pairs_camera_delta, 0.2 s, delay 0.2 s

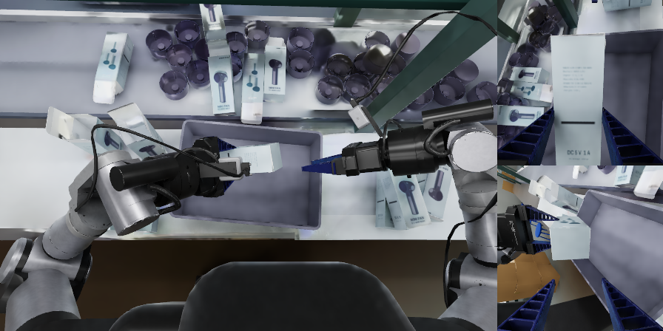R 138 -2 637, -86 6 51, 49 -20 85, 64. L -33 -9 666, 62 -17 77, 11 99 13, 61. Camera 884, 3 -25 -97

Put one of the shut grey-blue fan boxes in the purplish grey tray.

R: position x=+55 y=+3 z=+34 rotation rx=-1.4 ry=+11.4 rz=-0.2 grip=+23 | L: position x=-22 y=-26 z=+32 rotation rx=-7.0 ry=-7.9 rz=+4.3 grip=-3
